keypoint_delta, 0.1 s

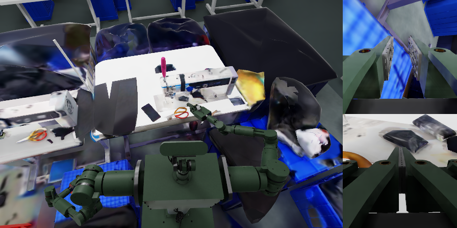R 134 1167 858, -53 37 76, 82 0 57, 0. L -618 1428 408, 35 58 74, 40 -80 44, 20. Camera 1182, 0 83 55, 100 1 0

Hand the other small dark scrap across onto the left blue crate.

R486501489524502516526502512 L500500500502496502498503498
